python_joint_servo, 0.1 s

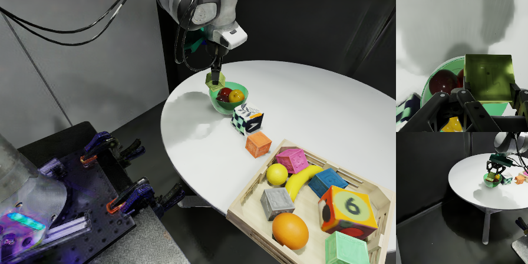R joints 6 28 0 -118 22 157 37, 633 78 136, 18 18 -97, 73 63 25, 46. Camera 149 -385 488, 47 56 -69, 76 -65 -1
arm.servo_j([0.104, 0.488, 0.001, -2.066, 0.380, 2.732, 0.643])
arm.gripper.move(0.046)

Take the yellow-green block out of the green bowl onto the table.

arm.servo_j([0.088, 0.413, 0.009, -2.015, 0.409, 2.438, 0.688])
arm.gripper.move(0.005)
